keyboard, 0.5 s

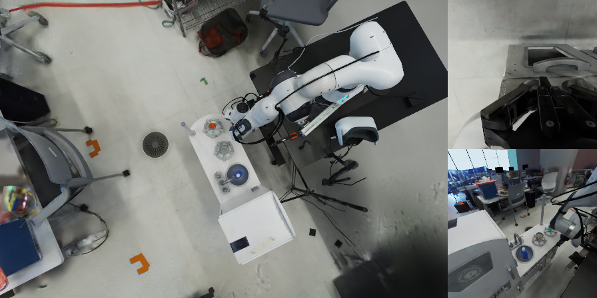R 74 1542 286, -8 99 -13, 44 -8 -89, 0. Camera 1511, 0 100 9, 100 0 0

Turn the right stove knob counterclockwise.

> f12 s1
